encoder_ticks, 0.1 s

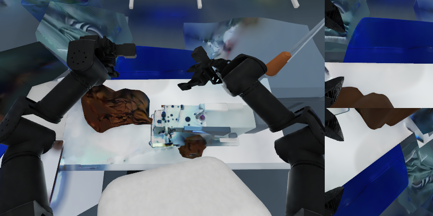R joints -60 -34 60 -82 -38 47 33, 599 -75 153, 33 57 -75, 86 -50 0, 91. L joints -63 38 -59 -85 -29 41 -77, 631 242 213, 36 -4 -93, -93 -3 -36, 87. Camera 158 13 867, 36 1 -93, 3 -100 0
1361,1656,2730,1112,1618,2588,2421,91,1330,2483,1382,1077,1714,2518,1172,87

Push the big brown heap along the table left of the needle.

1361,1656,2730,1112,1618,2588,2421,91,1293,2424,1355,1183,1703,2495,1168,88
